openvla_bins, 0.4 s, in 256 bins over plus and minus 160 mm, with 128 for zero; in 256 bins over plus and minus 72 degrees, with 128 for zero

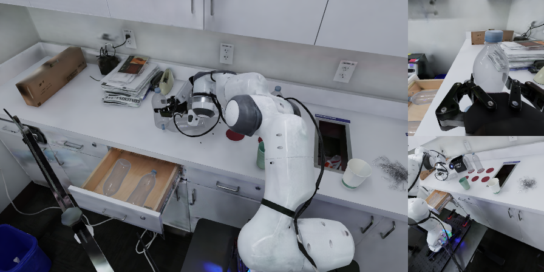R -214 -143 1248, -93 -5 38, 31 -66 68, 69. Camera 893, 0 -71 -70

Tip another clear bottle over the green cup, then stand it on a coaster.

148 101 94 157 119 120 86
